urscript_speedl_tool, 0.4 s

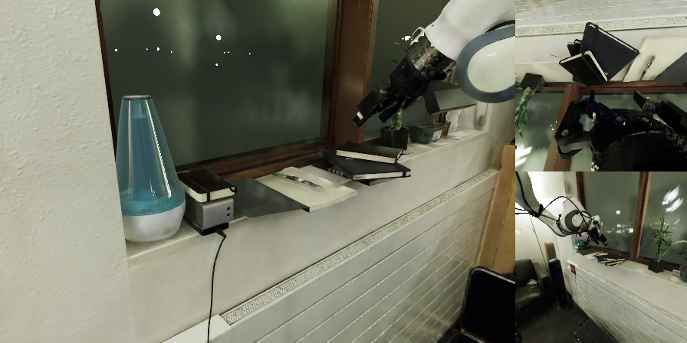R 248 136 764, -38 75 55, -81 2 -58, 88. Camera 278, 0 31 95, 100 0 0

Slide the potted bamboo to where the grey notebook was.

speedl(in_tool([-0.008, -0.119, -0.003, 0.10, -0.10, 0.12]), a=5)
rq_move(1)
